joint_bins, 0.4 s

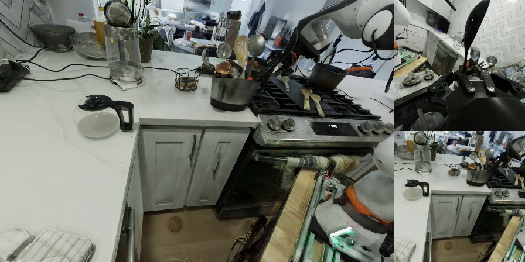R joints -43 35 -9 -82 57 53 20, 480 -222 189, 3 98 -18, 91 5 40, 43. Camera 262 558 379, 45 -64 -63, -73 -66 15

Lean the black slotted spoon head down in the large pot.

139 112 128 101 127 144 123 124
